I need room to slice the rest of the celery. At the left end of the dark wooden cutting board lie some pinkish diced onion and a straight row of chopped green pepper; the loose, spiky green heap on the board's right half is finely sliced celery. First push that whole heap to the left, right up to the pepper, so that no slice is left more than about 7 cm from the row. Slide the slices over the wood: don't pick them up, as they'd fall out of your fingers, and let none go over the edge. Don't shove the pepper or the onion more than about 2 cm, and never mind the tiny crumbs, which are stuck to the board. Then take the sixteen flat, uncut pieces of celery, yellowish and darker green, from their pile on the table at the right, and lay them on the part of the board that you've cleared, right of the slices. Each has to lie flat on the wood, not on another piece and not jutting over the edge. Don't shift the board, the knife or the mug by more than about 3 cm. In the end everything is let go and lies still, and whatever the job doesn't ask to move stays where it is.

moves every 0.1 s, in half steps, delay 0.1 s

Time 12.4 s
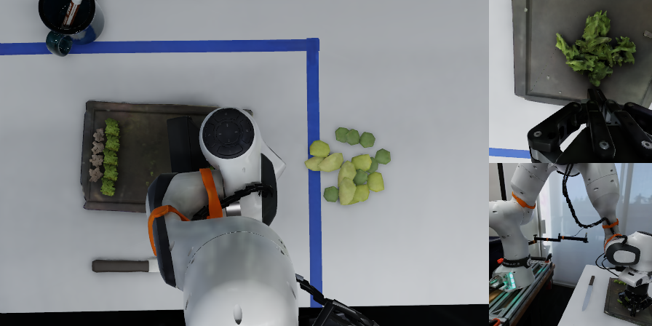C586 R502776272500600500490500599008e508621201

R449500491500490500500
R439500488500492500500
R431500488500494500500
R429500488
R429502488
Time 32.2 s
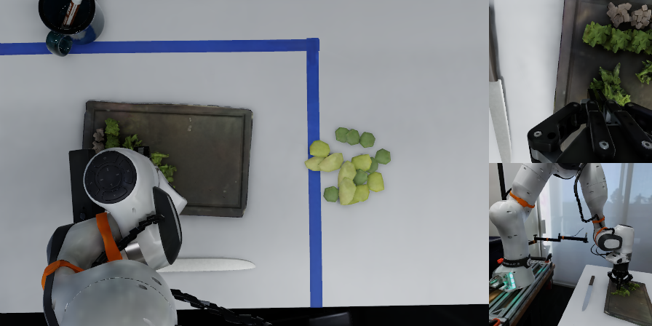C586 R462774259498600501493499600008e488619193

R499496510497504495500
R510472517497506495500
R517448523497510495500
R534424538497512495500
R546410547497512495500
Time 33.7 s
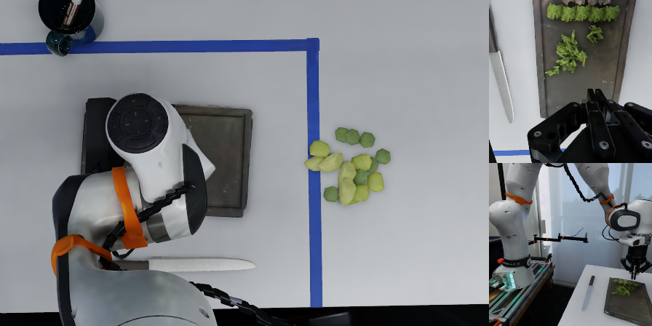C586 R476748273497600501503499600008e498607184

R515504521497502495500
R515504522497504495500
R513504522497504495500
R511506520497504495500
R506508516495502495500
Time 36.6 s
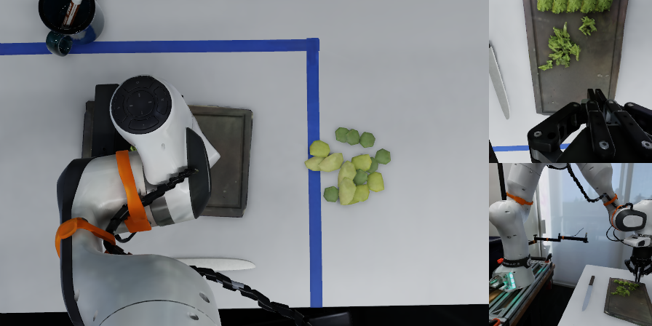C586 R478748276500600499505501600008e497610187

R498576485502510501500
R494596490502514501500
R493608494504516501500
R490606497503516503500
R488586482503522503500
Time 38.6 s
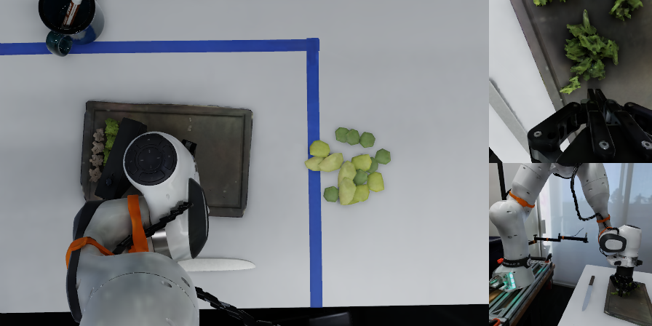C586 R478774261501600498535502594008e490618193

R495518517506502502500
R495518517
R496518514
R497514512
R497508510
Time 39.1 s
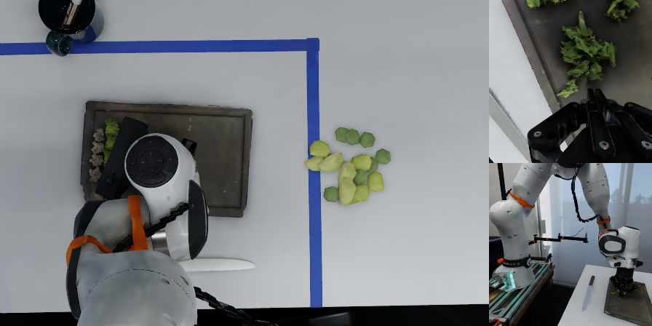C586 R477775263500600500536500593008e489619194

R498502506
R499498504
R500496500
R501496498
R503496497
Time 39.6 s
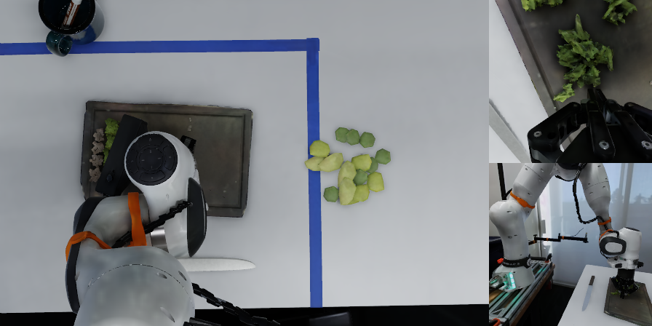C586 R477776264500600500535500594008e489620195

R503496497
R503496497
R501496496
R503496497
R501496496
R501496496
R501496496
R501496496
R501496496
R501496496
R501496496
R501498496
R503498497
R503498497
R494502500
R484506504
R470508511
R458508518
R448510526
R440512532
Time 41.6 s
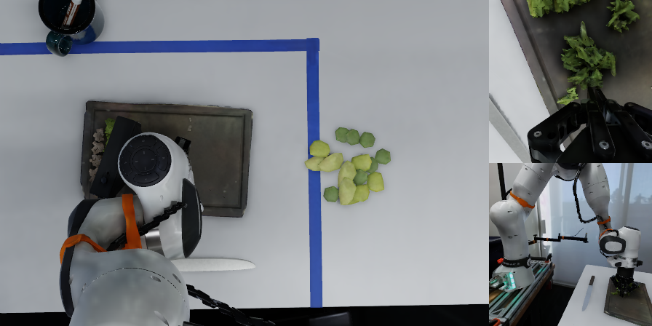C586 R474775264500600500534500594008e488620194

R444514533
R448518534
R461520531
R470520529
R480520528
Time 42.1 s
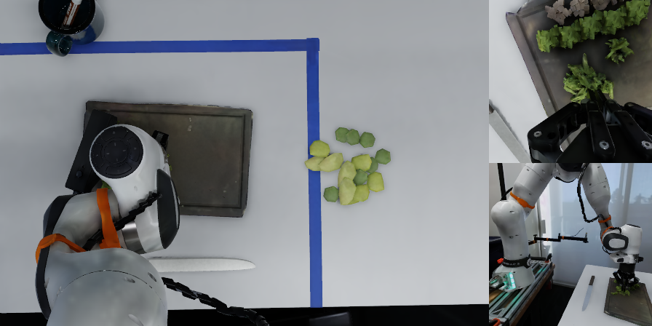C586 R464774266499600500534500594008e485621193

R485520525
R495510519
R500502515
R509478519499496498500
R517456523499486498500
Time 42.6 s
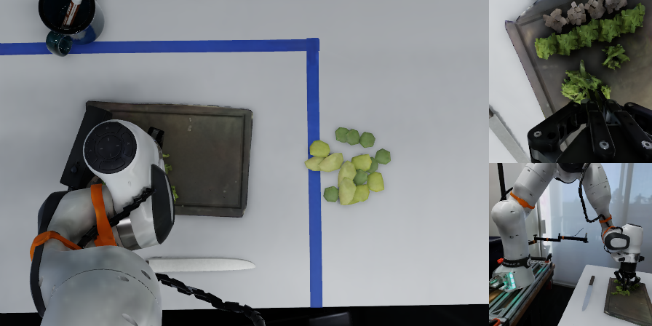C586 R463773268499600500534500594008e485620193

R535432534501476498500
R553416543501472498500
R554410537501474498500
R550410530501478498500
R540412523501480498500
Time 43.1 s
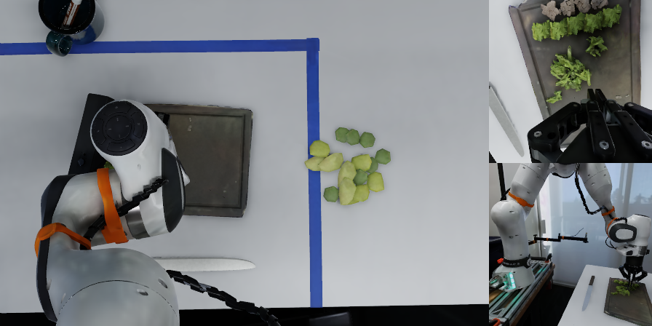C586 R470759273499600500521500598008e489615189

R533414517499480498500
R528440513499476498500
R528468511501472496500
R522492510501478496500
R517506506499486496500
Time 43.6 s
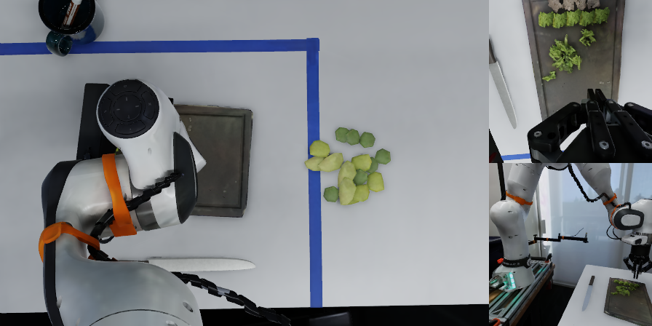C586 R474747276498600500510500600008e494609185

R511510505499492496500
R509508506501496496500
R508508508
R508508508
R506508508
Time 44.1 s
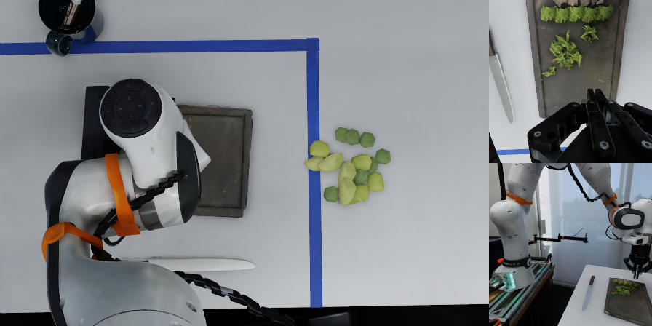C586 R475747276499600500506500600008e495609185

R502508507
R498506506
R497506505
R497506505
R498504508
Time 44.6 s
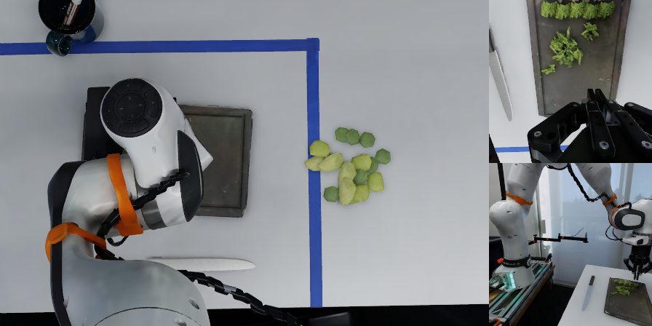C586 R476747276500600499505501600008e495609185

R498502508
R498500506
R498500506
R499498504
hold
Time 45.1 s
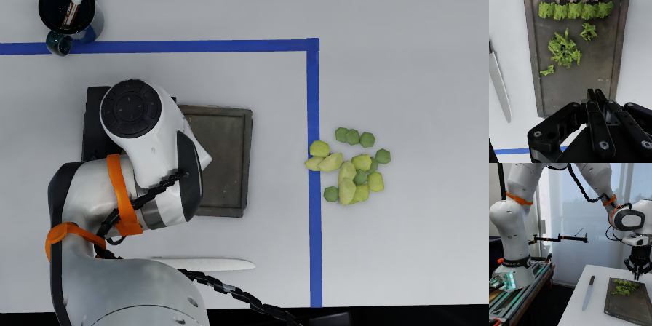C586 R476748276500600500505500600008e495609186

hold
hold
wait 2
R501530490
R501558482498502499500
R499584473498504499500
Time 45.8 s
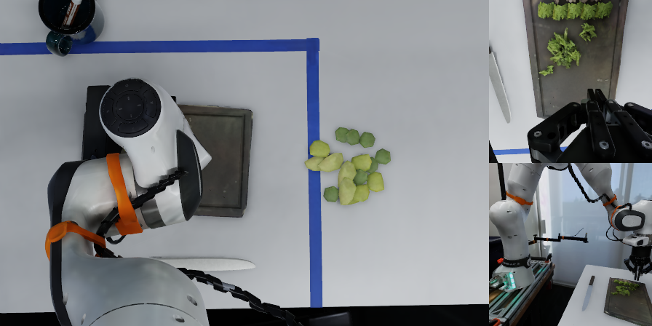C586 R475749276500600500505500600008e495610186

R498572475
R497574472499506502500
R497572470501508504500
R498572468501508504500
R499564471501508504500
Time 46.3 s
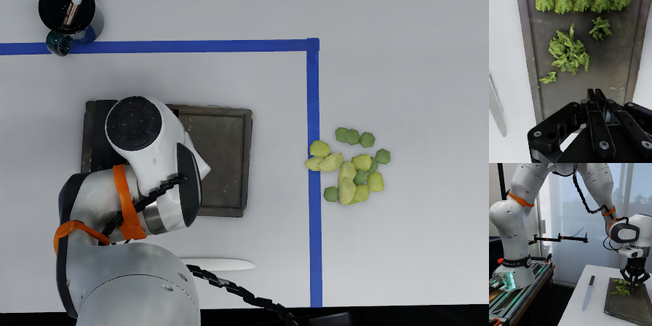C586 R475763273502600500507500600008e492616192

R499548465501510504500
R498532462501512504500
R498518460501512504500
R498510460501512504500
R498506467501510502500
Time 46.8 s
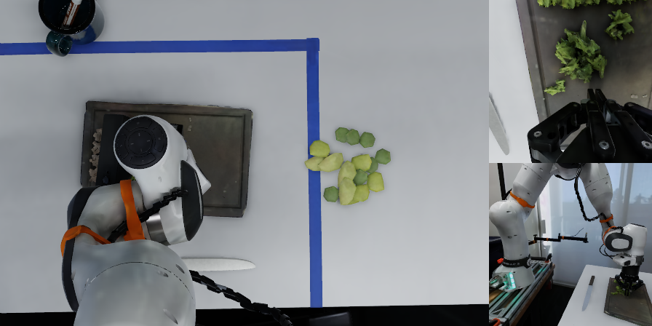C586 R475773268501600500512500599008e490619195

R499506473501508502500
R499508479
R500512484
R499514487
R499514487
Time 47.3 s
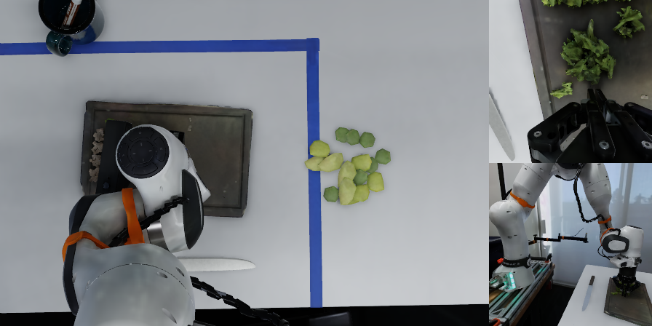C586 R475775265501600500514500599008e489620195

R499510489
R500506492
R500502492
R500500494
R500498494
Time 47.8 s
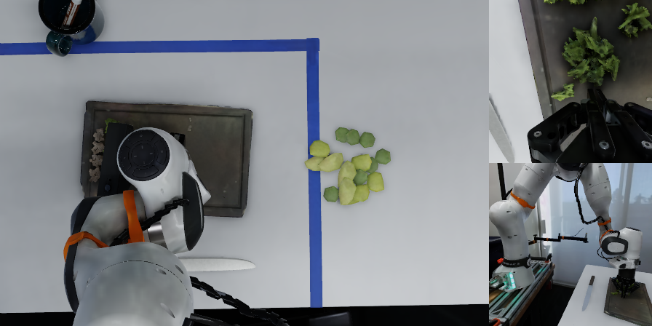C586 R475777265501600500515500599008e489621196

R500498494
R500498494
R500498492
R500498492
R500496494
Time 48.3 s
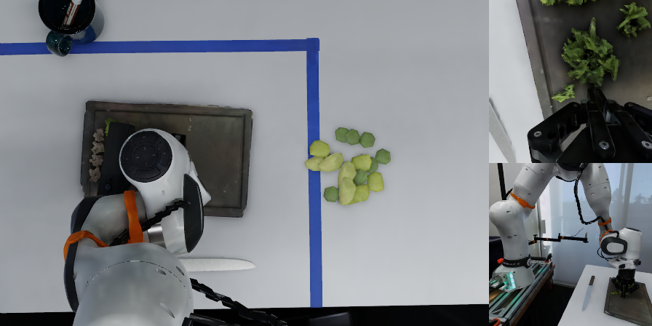C586 R475777265500600500517500599008e489621196

R501496496
R501494498
R502494501
R502494501
R502494501
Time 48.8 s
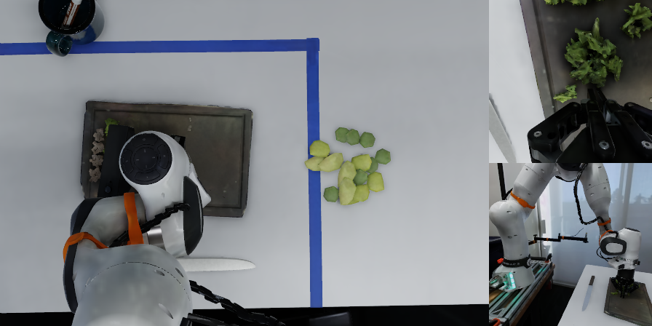C586 R475777264500600500516500599008e489621195

R502494501
R502496499
R502498499
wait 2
R491504502
R481506503
R464508505
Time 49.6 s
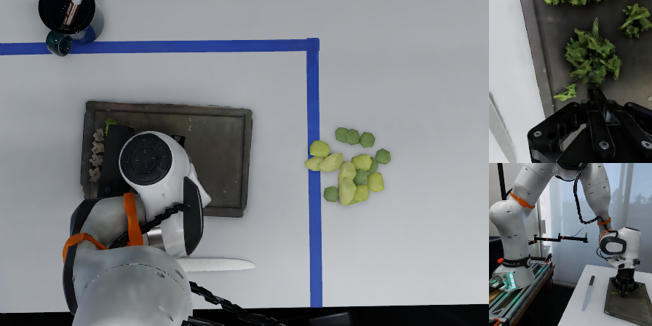C586 R475776264500600500516500599008e488620195

R452510510
R445510514
R444510518
R454512519
R462514519
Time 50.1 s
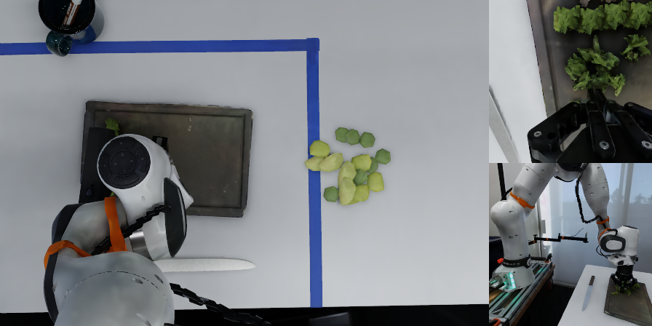C586 R466775264499600501514499599008e486620194

R475516518
R483518516
R494508515
R501500513
R511476520497502497500
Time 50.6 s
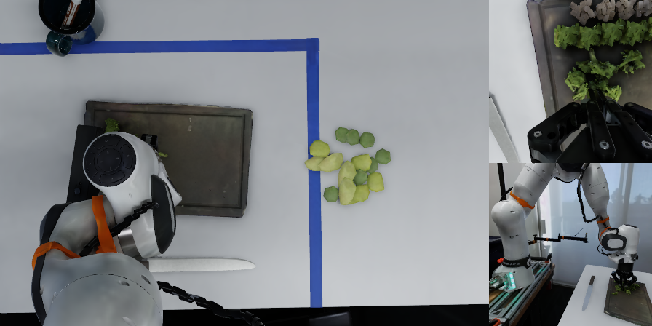C586 R463774265499600501514499599008e484620193

R516452525497498497500
R533430540496494499500
R549414550498490499500
R549408548499490498500
R548408539499492498500
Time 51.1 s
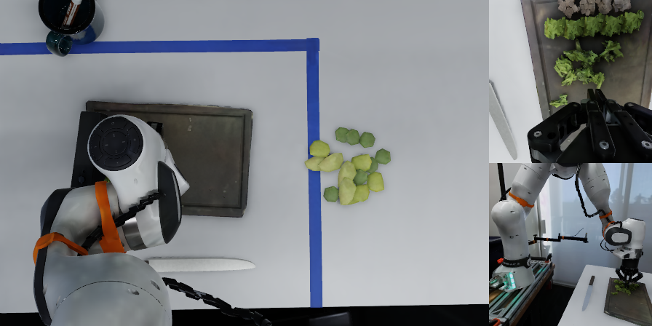C586 R468765270499600501512499599008e487616190

R538410530497492497500
R530412527497492497500
R527438524497490497500
R525464523499490498500
R522488518499492498500
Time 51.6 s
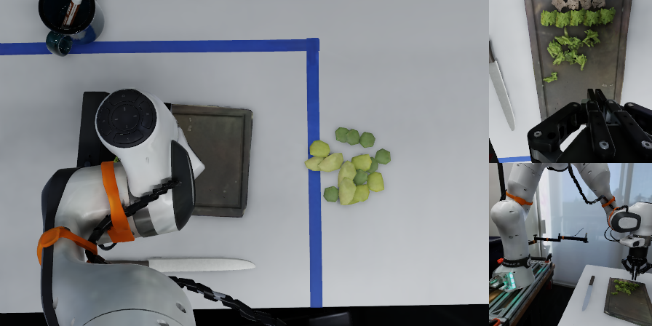C586 R473749274498600501508499600008e493609185

R519502515497494495500
R513506512497496495500
R510506511497498495500
R509506513
R509506513
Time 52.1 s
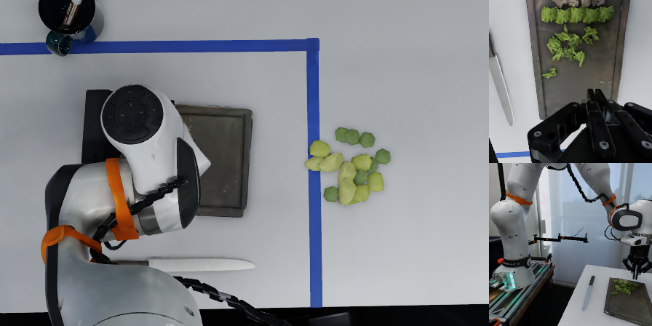C586 R474748275498600501506500600008e494609184

R507506514
R503506513
R498508508
R495508505
R496506501
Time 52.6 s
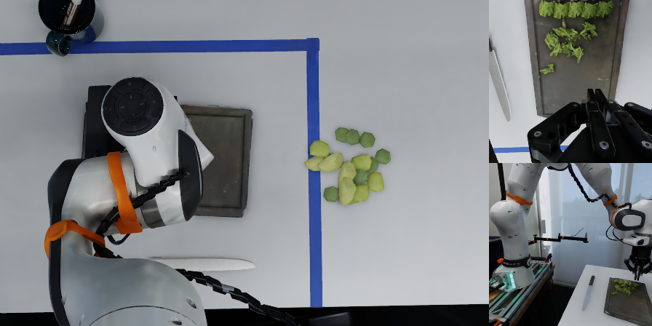C586 R476748276500600500505500600008e494609186

hold
hold
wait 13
R498526493
R495556488500502500500
R491578485
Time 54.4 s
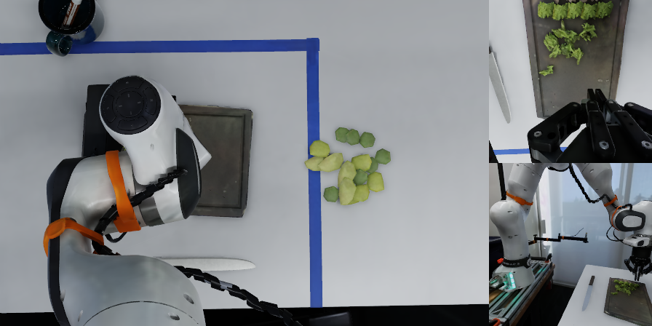C586 R475749276500600499505501600008e494611187

R489600487502504501500
R487612488501506502500
R488608491501508502500
R481584477501510502500
R473560468501512502500
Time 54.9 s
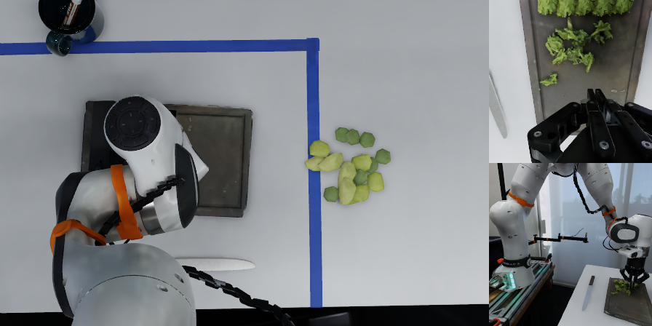C586 R474764272501600499507501600008e491616191

R470536465501512502500
R472530466503512503500
R477528471503512503500
R484530475501510502500
R489528480502510501500
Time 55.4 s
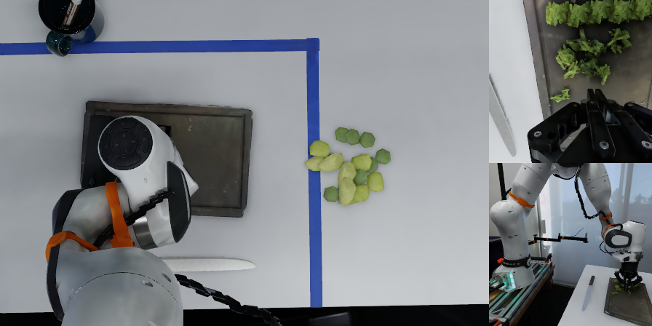C586 R470770267500600499512501599008e488618193

R492528490502508501500
R495532495502506501500
R496534499
R496534499
R496532501
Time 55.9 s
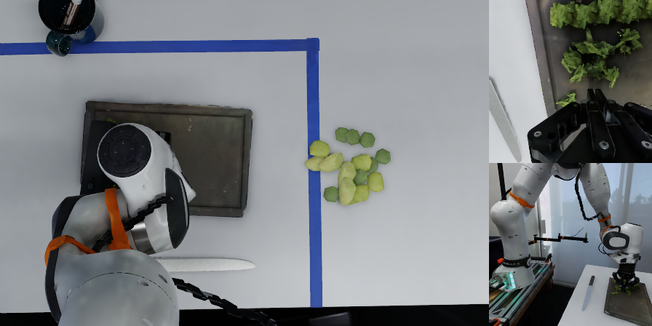C586 R469772265500600498514501599008e487619193

R495528503
R495524505
R494520507
R494518507
R494518507
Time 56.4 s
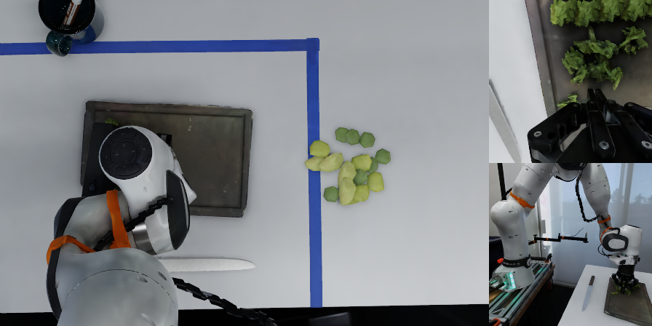C586 R470774264501600498514501599008e486620194

R494518507
R495516505
R497512505
R497506505
R499502504
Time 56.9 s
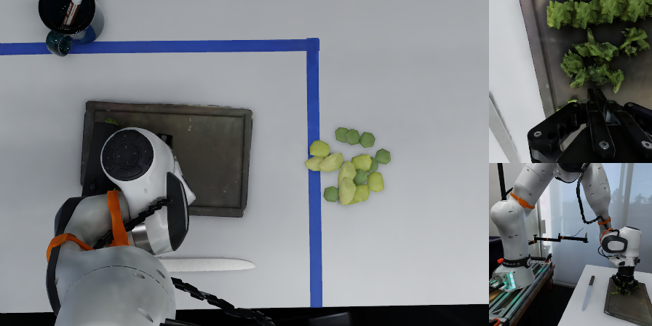C586 R469776264500600499517501599008e486621195

hold
R502496501
R502496501
R504496499
R504498499
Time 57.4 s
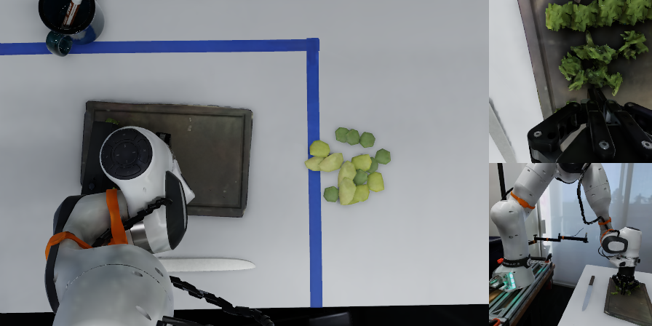C586 R468777265500600500516500599008e485622195

R504498499
R502498499
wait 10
R501502496
R501504496
R501508496
R501510496
R501514496
R501516498
R501514498
R500512500
R500500500
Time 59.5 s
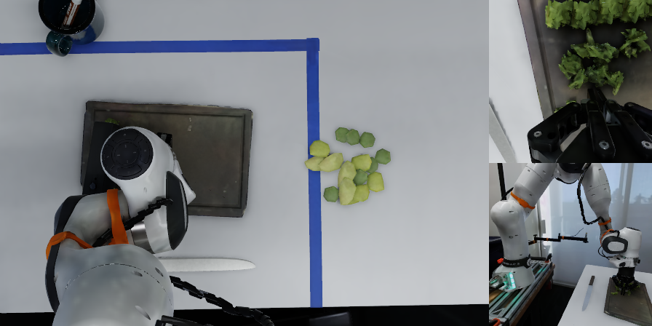C586 R469777265500600499516501599008e485622195

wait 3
R500494500
R502488501
R489496501
R478504505
R461506506
R448506509
R449506512
R455506513
R470508513
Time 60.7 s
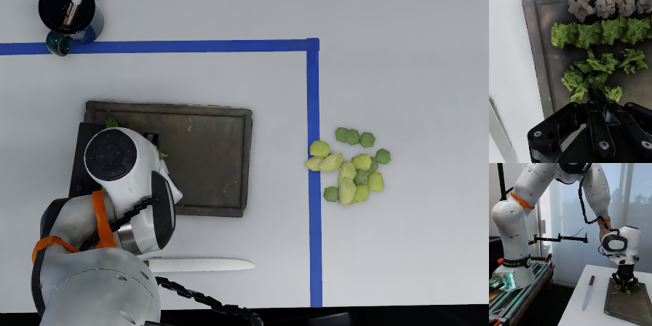C586 R462776265500600500514500599008e483622194

R480508511
R493500511
R502490509
R515468514501500498500
R524444521501498498500
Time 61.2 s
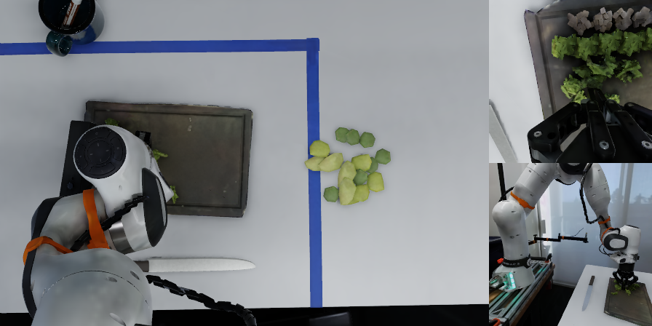C586 R460775266500600500514500599008e482622193

R545422533500494500500
R566408542500490500500
R567400538498490499500
R558400530498490499500
R546400522498490499500
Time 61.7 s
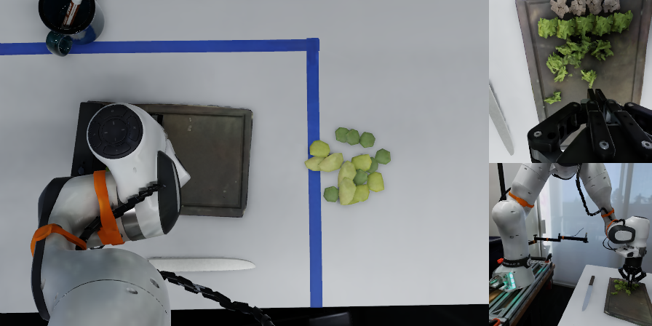C586 R468763272499600500512500599008e487616190

R537402518499490498500
R531430514499490498500
R528458511501490498500
R524482510501490498500
R521496506499492496500
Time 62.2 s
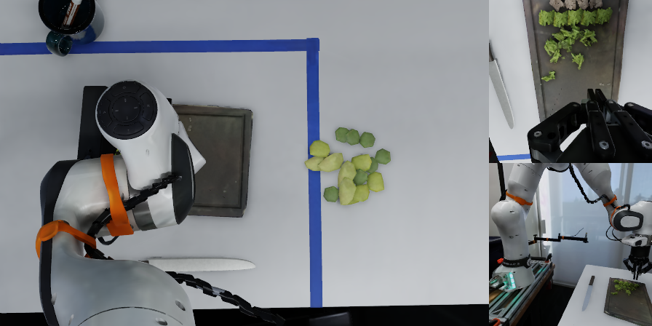C586 R473749276498600500508500600008e492610185

R516500502499494496500
R512500503
R512500503
R512500503
R510500503
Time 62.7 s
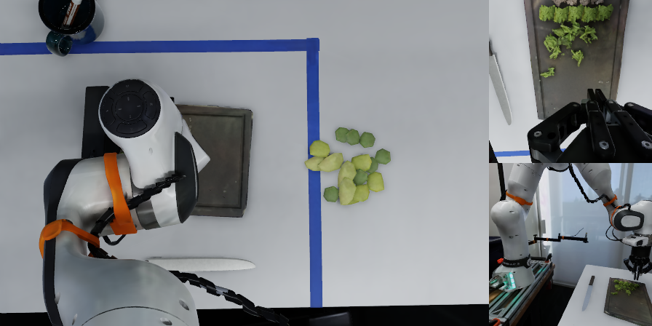C586 R475748276499600500505500600008e493610185

R505500503
hold
R496498501
R493498502
R496498501
